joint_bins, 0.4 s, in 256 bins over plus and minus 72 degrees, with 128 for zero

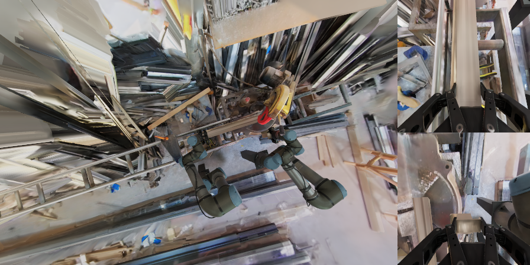R joints -72 -46 -137 -86 90 109, 232 -381 200, 0 -3 -100, -100 3 0, 58. L joints -76 -85 -130 -59 72 104, 406 182 122, 0 -34 -94, -100 0 0, 58. Camera 402 226 1525, 4 -1 -100, -31 -95 0

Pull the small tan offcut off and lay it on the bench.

179 133 129 119 126 178 50 128 128 128 128 128 128 209
